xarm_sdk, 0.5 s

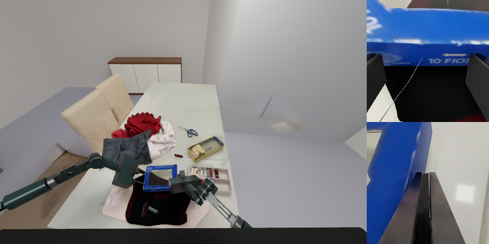R 453 20 43, 65 28 -71, 22 -96 -18, 0. L 446 240 44, 3 -60 -80, -100 -7 1, 60. Base. Camera 104 0 780, 76 -1 -66, 0 -100 0
right.set_servo_cartesian([452.6, 20.5, 42.9, -166.1, -42.9, 3.1])
right.set_gripper_position(0)
left.set_servo_cartesian([446.1, 240.1, 44.2, 179.3, -37.0, -85.6])
left.set_gripper_position(638)
base.move(0.0, 0.0, 0.0)

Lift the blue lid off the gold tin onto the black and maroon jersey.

right.set_servo_cartesian([453.8, 20.8, 40.5, -165.8, -43.2, 2.7])
left.set_servo_cartesian([445.2, 239.6, 38.4, 179.4, -36.9, -85.8])
left.set_gripper_position(636)
